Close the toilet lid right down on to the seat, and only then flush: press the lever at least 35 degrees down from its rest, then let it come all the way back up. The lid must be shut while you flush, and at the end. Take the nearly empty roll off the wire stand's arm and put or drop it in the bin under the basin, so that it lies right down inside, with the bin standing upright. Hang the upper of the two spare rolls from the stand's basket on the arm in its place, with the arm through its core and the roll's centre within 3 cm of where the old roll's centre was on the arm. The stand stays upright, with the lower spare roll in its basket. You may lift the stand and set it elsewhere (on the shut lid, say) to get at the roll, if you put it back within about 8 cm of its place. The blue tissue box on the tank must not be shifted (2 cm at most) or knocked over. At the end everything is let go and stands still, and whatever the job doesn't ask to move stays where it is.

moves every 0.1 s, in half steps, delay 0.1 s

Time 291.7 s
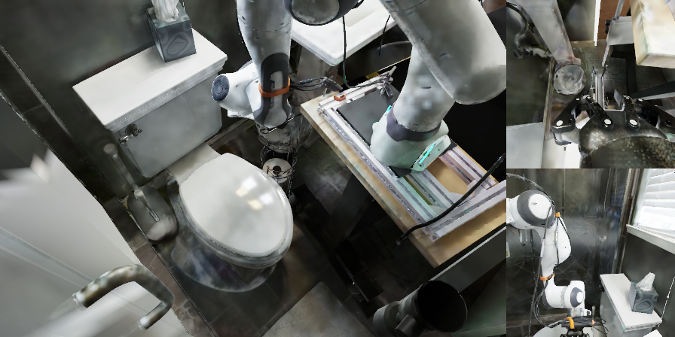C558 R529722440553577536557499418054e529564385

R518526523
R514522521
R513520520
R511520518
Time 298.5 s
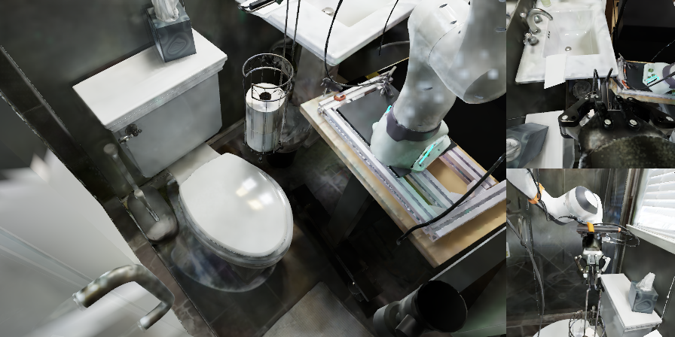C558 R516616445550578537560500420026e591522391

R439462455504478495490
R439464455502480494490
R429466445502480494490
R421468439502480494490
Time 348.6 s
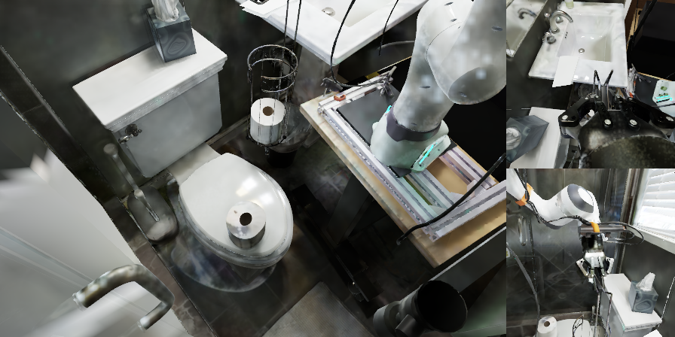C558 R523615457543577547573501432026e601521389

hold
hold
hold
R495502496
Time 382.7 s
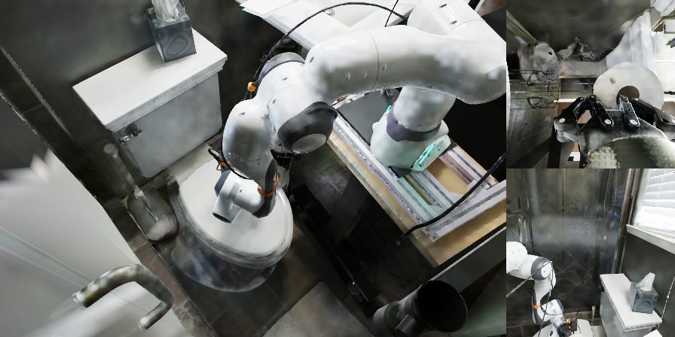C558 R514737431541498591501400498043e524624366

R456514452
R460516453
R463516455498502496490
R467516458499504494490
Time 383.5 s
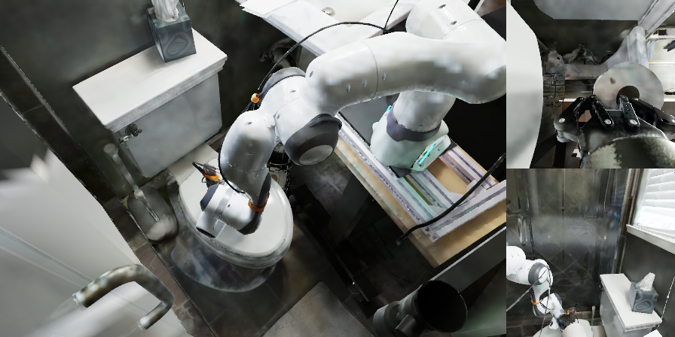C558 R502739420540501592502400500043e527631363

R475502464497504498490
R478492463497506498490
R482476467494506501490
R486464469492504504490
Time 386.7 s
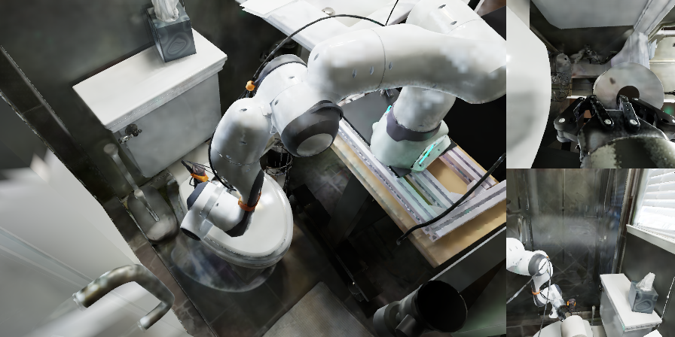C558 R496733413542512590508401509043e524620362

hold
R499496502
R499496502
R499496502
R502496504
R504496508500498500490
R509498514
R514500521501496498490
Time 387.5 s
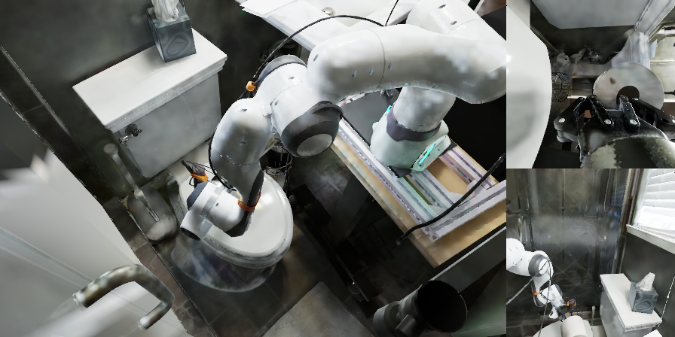C558 R496733413542512590508401509043e524621362

R521502526
R523504530502496497490
R523504532502494497490
R523504532502494497490
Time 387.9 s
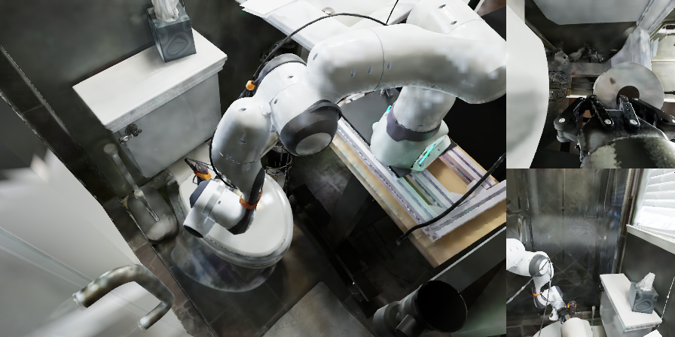C558 R499734415543510590507401508043e524621363

R522504531503494500490
R518504529503494500490
R515502526503494500490
R510500520501494498490
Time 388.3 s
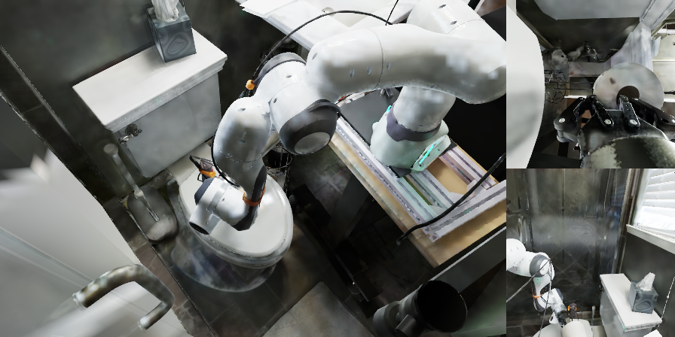C558 R502735419543508590506400507043e524621364

R508500519501494498490
R508500519501494498490
R510500520501494498490
R512500521501494498490
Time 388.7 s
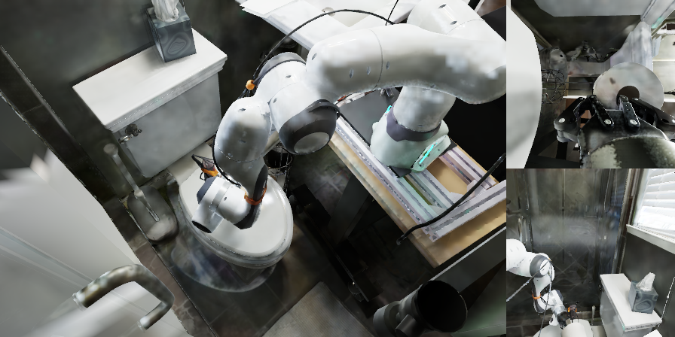C558 R504735421543507590504400506043e524621364

R508500519
R505500514
R502498511
R498498509
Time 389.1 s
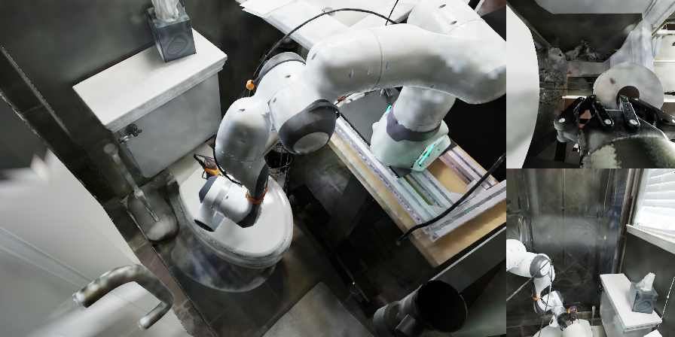C558 R505735422543506590504400505043e524622364

R498498509500494503490
R498498509500494503490
R500496507
R502494504
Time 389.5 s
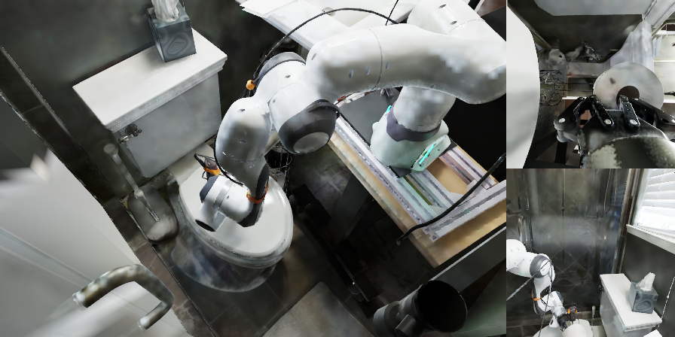C558 R505736423542507591504400505043e524621364

R500492500
R498492499
R497492498
R497494498
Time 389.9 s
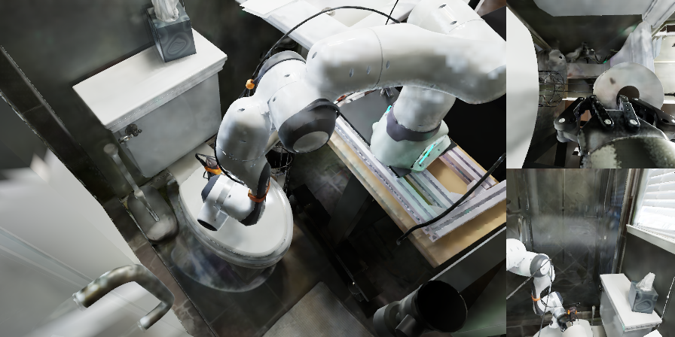C558 R505736423541507591505400505043e524621364

hold
hold
hold
hold
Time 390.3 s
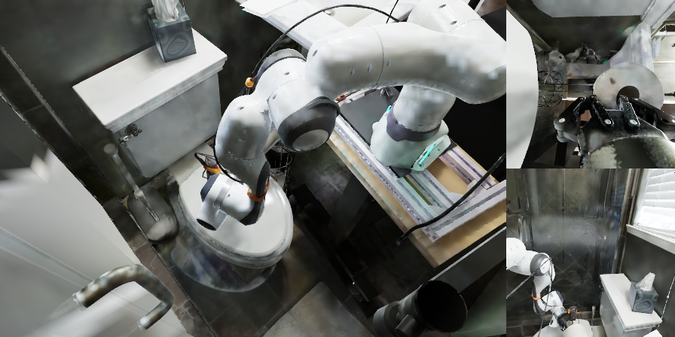C558 R505735423541507591505400505043e523620364

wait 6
R505502506
R510504510501500498490
R518506519
R525506526502500497490
R529508532
R530508533504500495490
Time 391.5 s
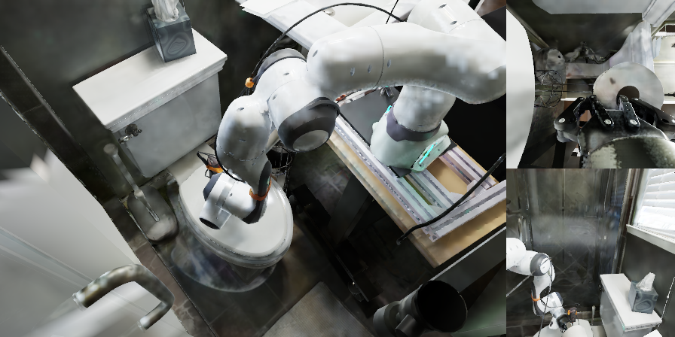C558 R507735426541505591503400504043e523620364

R530510533
R530510533
R530510533502502497490
R531510536
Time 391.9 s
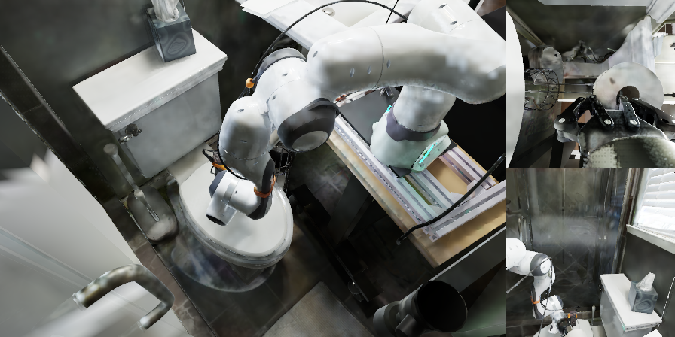C558 R511735430540503591501400502043e523620365

R531510536502502497490
R530510533
R525508526
R520514520
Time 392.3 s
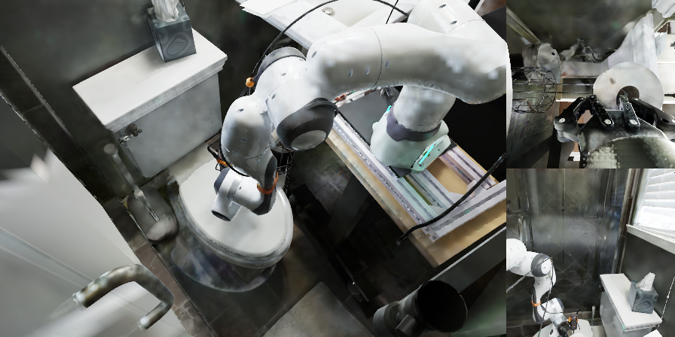C558 R515736434541501591500400501043e523621366

R515518516501502498490
R514520515
R510524513
R507528510
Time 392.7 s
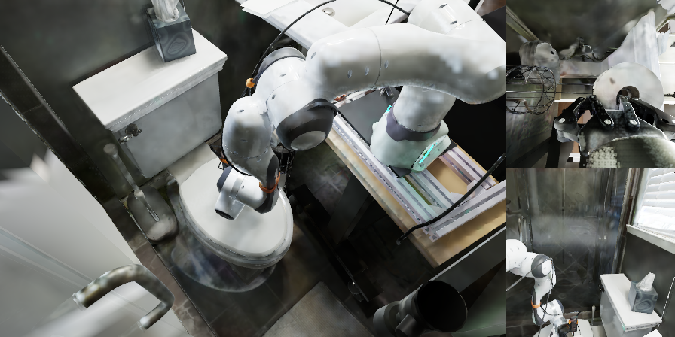C558 R517737435541500591499400500043e523622367

R504532508
R502530507
R502526507
R501520506
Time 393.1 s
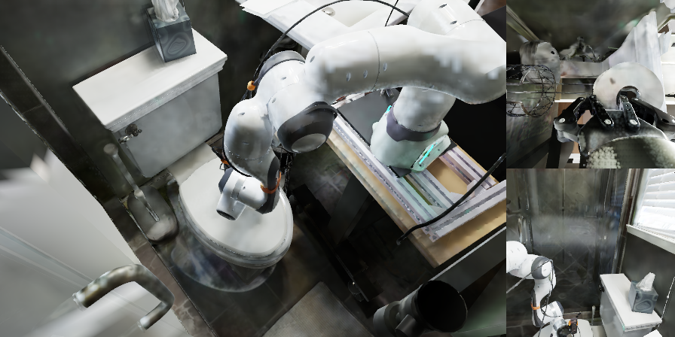C558 R517739436540500592499400500043e524624367

R501516506
R499514504
R502512504
R502510501
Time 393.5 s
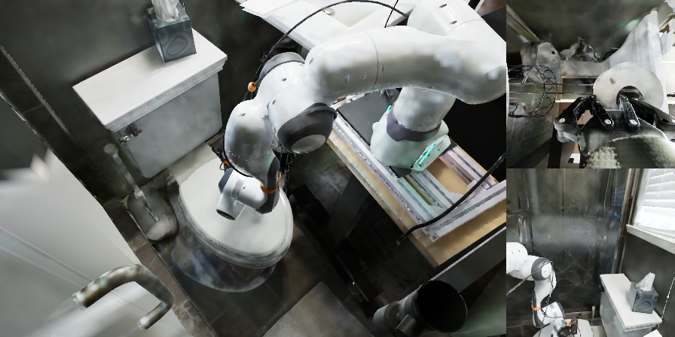C558 R517740437541500591500400500043e524625368

R501506498
R502504494
R502504494
R501504496
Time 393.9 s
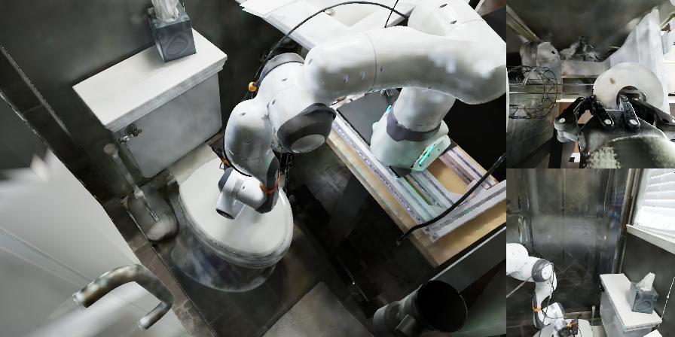C558 R518741437541500591500400500043e524626368

R501502496
hold
hold
hold
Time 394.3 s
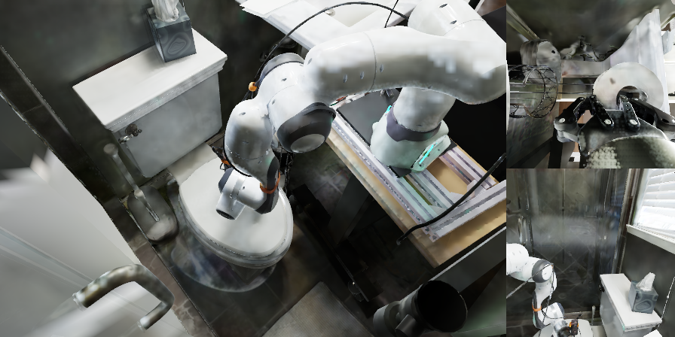C558 R518741436542500591500400500042e524626369

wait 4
R499500502500500500515
R499500502500500500515
R499500502500500500515
R499500502500500500510
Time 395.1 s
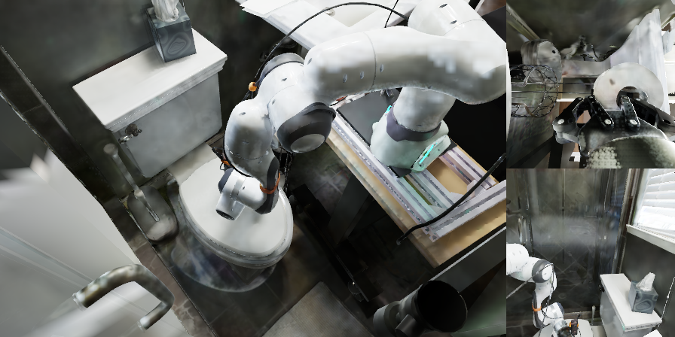C558 R518741436542500591500400500057e524626369

hold
hold
hold
hold
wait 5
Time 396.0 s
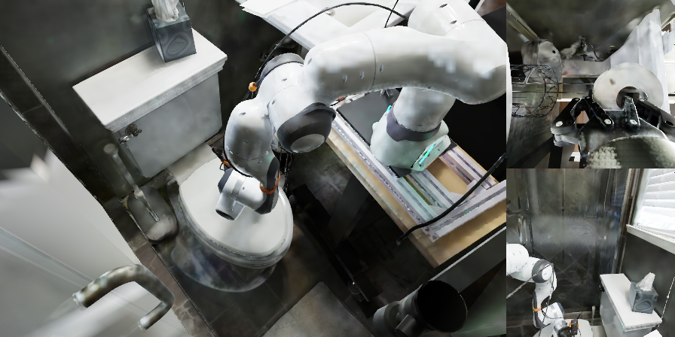C558 R517741437541500591500400500058e524627369

R495502494
R491504488
R479506472
R468506456
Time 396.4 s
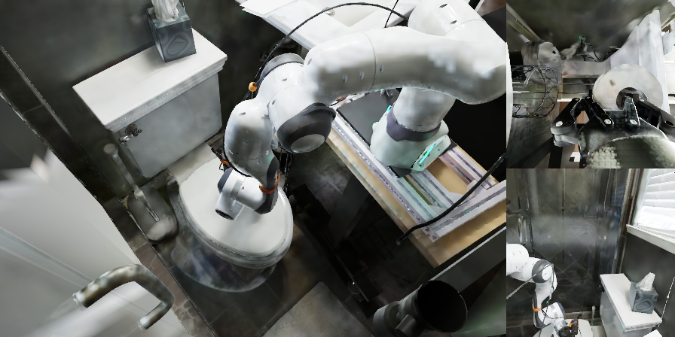C558 R517741436541500591500400500058e524627369

R459502437
R453498423499500502500
R455480409490500510500
R461462401481502518500
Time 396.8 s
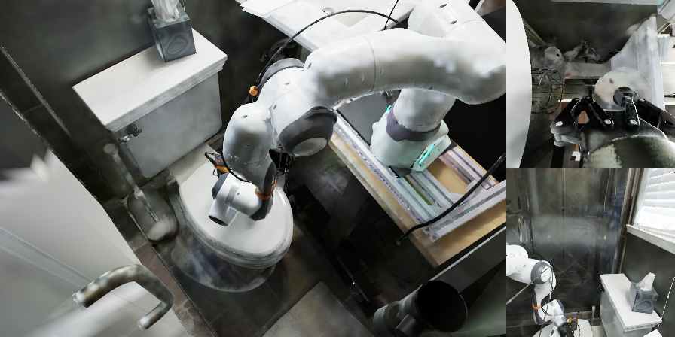C558 R510742430540503592501400502058e525627367

R468442399474504525500
R474426401466506532500
R494434428474506525500
R515446454484508518500
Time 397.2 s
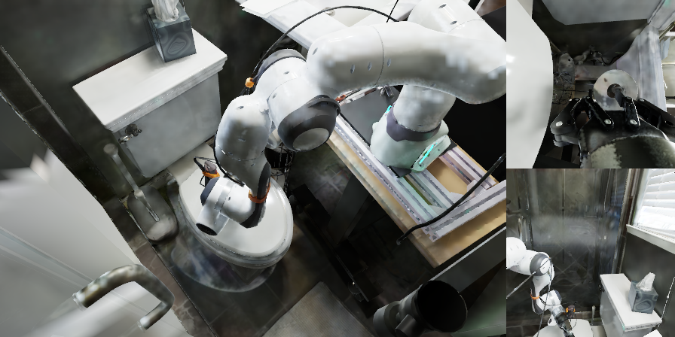C558 R500737416537519591512402516058e523616364

R531468476492508511500
R537488488495508506500
R534496491496506505500
R528496489496506505500
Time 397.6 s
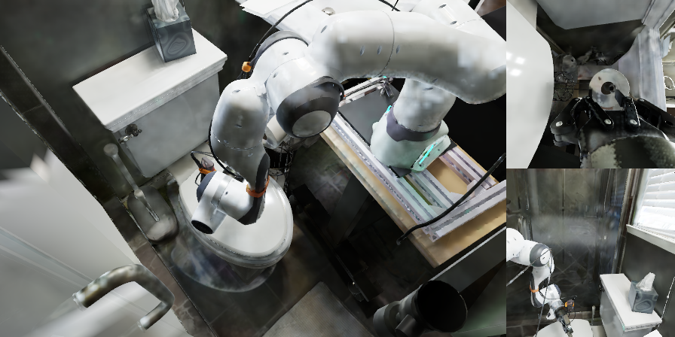C558 R501734415537522590515403518058e522607363

R521492488496506505500
R510490490498504503500
R504490495
R501494498
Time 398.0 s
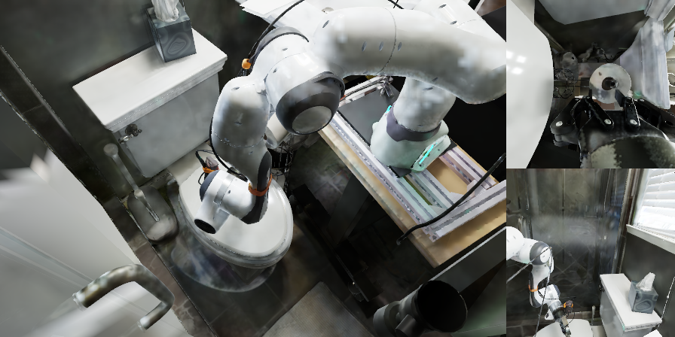C558 R504733413539524589517403519058e522605364

R500500500
R502504501
R499506502
R499506502
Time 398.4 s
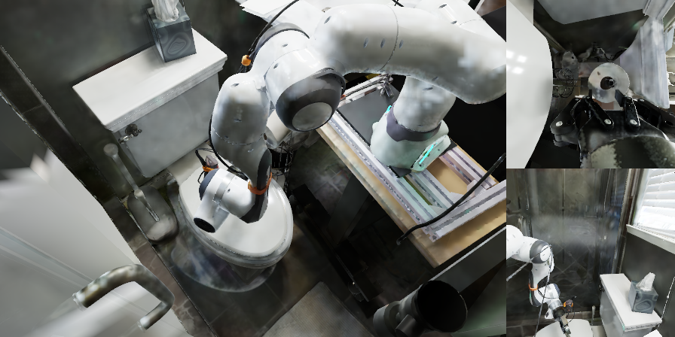C558 R504732413539525589517403519058e522604364

R497506500
R497506500
R497506500
R497506500
R497506500
R497506500
R496504499
R496502499
R496502499
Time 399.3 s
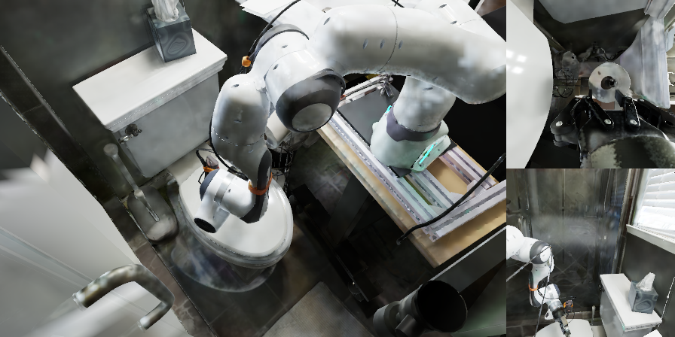C558 R504733413539525589517403519058e522605364

hold
hold
hold
hold
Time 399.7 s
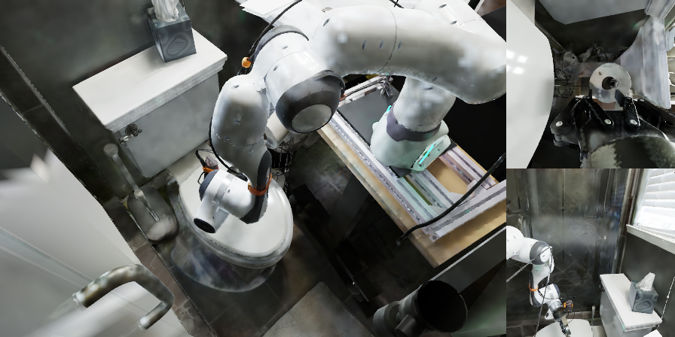C558 R504734413539525589518403519058e522605364

R500496500
R499496502
R500496500
R500496500
